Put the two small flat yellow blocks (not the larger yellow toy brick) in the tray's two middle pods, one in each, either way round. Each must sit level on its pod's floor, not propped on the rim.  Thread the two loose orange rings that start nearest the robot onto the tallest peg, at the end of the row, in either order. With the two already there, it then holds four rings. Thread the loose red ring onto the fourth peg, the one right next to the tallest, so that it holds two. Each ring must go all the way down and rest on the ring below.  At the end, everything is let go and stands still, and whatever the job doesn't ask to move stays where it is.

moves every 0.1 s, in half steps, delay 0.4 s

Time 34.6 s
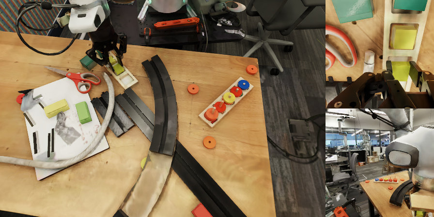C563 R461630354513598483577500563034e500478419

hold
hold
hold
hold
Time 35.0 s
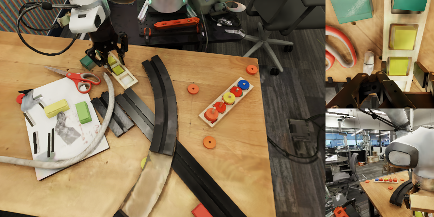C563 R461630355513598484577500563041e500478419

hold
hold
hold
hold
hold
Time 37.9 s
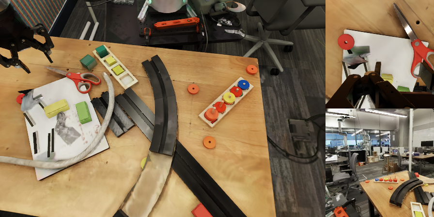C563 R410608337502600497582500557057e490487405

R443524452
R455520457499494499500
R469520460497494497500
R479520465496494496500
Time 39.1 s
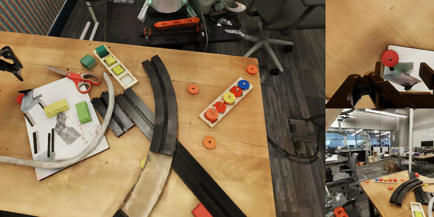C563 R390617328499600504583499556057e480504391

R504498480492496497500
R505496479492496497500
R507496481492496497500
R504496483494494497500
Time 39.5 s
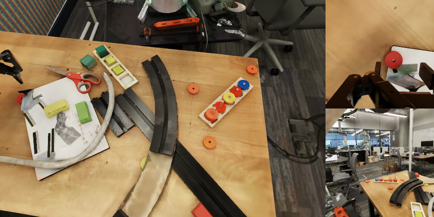C563 R389618327499600504583499556057e479505390

R502498490496496498500
hold
hold
hold
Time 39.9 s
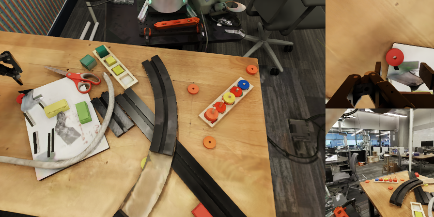C563 R389618325499600502583499556057e479506390

hold
hold
R501516501
R503532503
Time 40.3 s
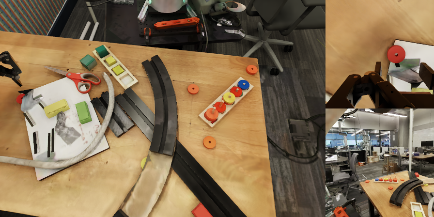C563 R389618324500600500582500558057e478506390

R503546503
R500554503
R496542501
R494536500
R494528500
R493524498
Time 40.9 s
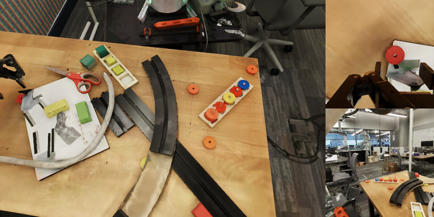C563 R391622324501600501582498558057e478507389

R493522498
R493522498
R493520498
R493520498
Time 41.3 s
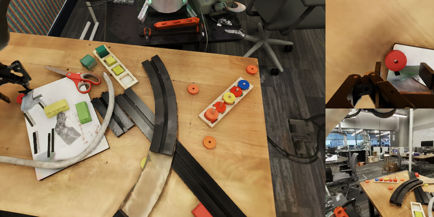C563 R391628325502600501582498558057e477510388

R493520498
R494514497
R493508495
R493504495
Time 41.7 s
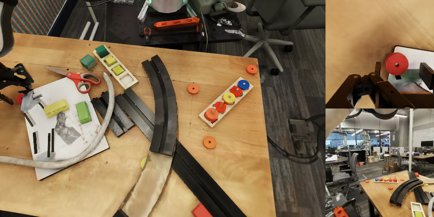C563 R391631325502600501582498558057e476511387

R493500495
R492500497
R492500497
R494500497
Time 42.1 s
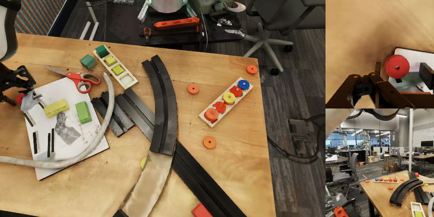C563 R391632325502600501582498558057e476512387

hold
hold
hold
hold
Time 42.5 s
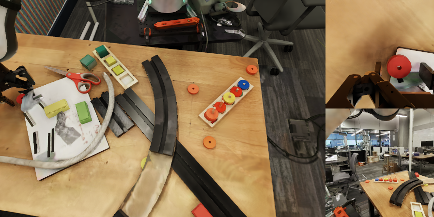C563 R390632325500600501582499558057e476512387

hold
hold
R501500501500500500460
R501500501500500500460
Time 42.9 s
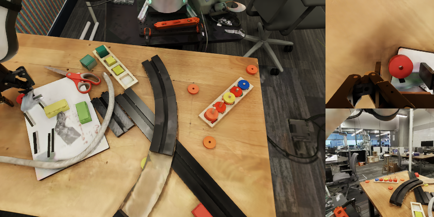C563 R390632324500600500582500558057e476512386

R501500501500500500460
R501500501500500500460
R501500501500500500465
R501500501500500500465
R501500501500500500465
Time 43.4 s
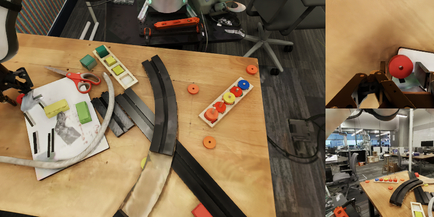C563 R390632324500600500582500558035e476512386

hold
hold
hold
hold
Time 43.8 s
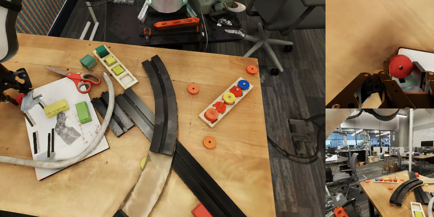C563 R390632324500600500582500558035e476511387

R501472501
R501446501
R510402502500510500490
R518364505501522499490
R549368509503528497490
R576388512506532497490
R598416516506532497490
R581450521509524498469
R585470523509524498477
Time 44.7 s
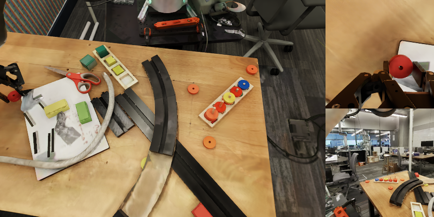C563 R389619322499600497585502553035e479506389

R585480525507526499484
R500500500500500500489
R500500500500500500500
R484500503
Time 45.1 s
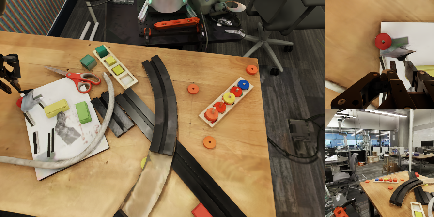C563 R401610320501600497590501543011e485499393

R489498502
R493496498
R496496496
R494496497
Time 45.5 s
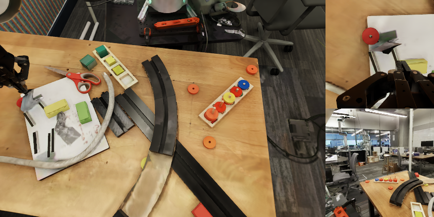C563 R405611321501600497591500541000e487497395

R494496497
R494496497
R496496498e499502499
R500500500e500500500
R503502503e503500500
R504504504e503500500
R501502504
